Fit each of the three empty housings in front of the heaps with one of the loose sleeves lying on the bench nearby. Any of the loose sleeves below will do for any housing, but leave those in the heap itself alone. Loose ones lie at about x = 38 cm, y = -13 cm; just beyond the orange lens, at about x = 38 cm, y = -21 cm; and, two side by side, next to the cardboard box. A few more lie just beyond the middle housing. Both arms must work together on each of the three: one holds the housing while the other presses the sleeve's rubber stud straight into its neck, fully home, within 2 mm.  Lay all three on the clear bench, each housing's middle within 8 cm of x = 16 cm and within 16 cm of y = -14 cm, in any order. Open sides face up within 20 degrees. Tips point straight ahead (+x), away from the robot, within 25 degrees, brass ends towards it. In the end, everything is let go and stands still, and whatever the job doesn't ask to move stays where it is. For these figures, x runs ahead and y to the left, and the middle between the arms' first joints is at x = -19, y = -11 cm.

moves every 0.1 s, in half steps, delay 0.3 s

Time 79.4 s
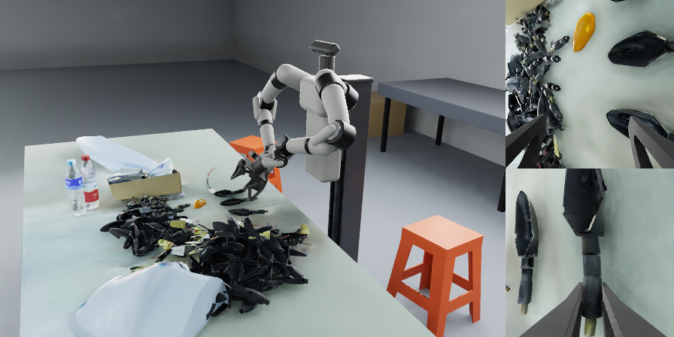C520 R500708714462566435482563575016e517623809 L488680692428567516569568524069e575612631

R501504503
hold
hold
hold
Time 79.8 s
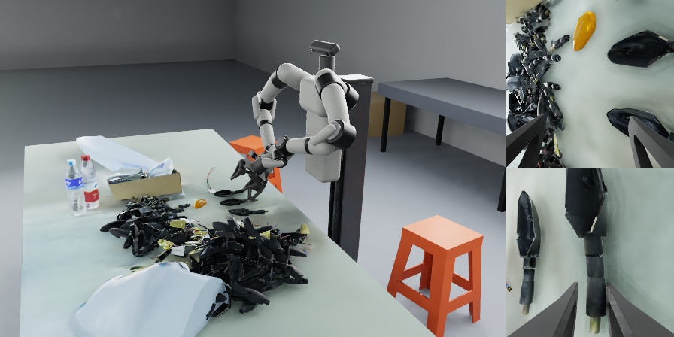C520 R500708714462566435482564575024e516622808 L488680692427567516569569524069e575612631

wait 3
R502498505500498500500
R505494508500496500500
R503474510500486500500
R498456510500476500500e486434514
R483434506497470501540e486414516
R470420500497468501540
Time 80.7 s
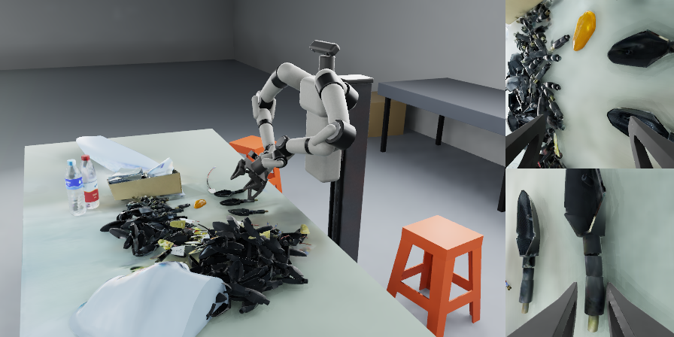C520 R500707715464566434481564575024e515620809 L488680692427567516569569524069e575612631

R467418503497468503532
R464422504497470503513
R474442505499478502500
R483456500497484501500
